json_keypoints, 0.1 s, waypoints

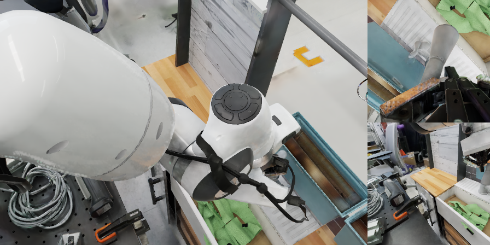R 637 -143 289, 32 1 -95, -73 64 -24, 0. Camera 347 -367 985, 23 50 -84, 91 -42 0
{"arm": {"points": [599.0, -144.2, 403.1, 644.4, -149.0, 291.7, 629.9, -136.2, 287.0]}}

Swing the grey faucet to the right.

{"arm": {"points": [612.5, -180.6, 401.4, 656.8, -184.2, 289.5, 642.6, -170.8, 285.3]}}
